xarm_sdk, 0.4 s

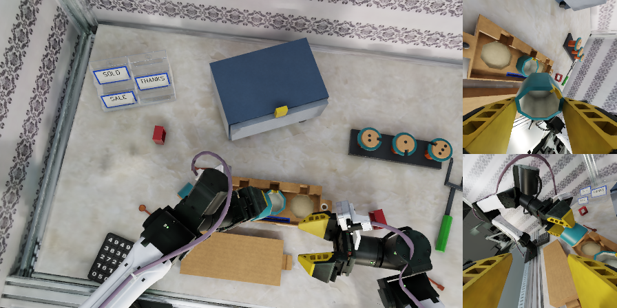R 212 -56 212, 2 100 -7, 76 -6 -65, 77. L 271 53 156, 27 -64 -72, 37 -62 69, 58. Camera 188 83 946, 24 3 -97, 13 -99 0
right.set_servo_cartesian([212.4, -55.9, 212.2, -96.0, -49.4, 3.5])
right.set_gripper_position(705)
left.set_servo_cartesian([271.5, 53.2, 156.4, 136.2, 4.0, 26.8])
left.set_gripper_position(529)

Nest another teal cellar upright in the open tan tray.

right.set_servo_cartesian([212.4, -55.9, 212.2, -96.1, -49.3, 3.4])
right.set_gripper_position(710)
left.set_servo_cartesian([276.1, 75.1, 126.6, 158.7, 4.0, 39.2])
left.set_gripper_position(153)
